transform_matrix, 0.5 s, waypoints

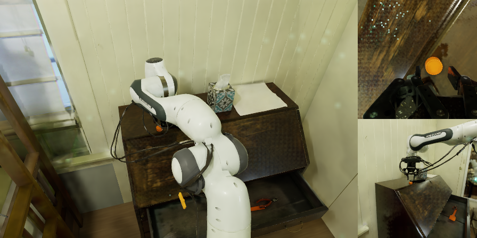R 673 194 303, 0 0 -100, 73 69 -1, 50. Camera -173 157 1074, 75 -5 -66, -7 -100 1
matrix: -0.686 0.728 -0.004 0.673 0.728 0.686 -0.005 0.194 -0.001 -0.006 -1.000 0.303; gripper: 0.050

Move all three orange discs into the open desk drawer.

matrix: -0.685 0.728 0.000 0.676 0.728 0.685 -0.004 0.195 -0.003 -0.003 -1.000 0.262; gripper: 0.051
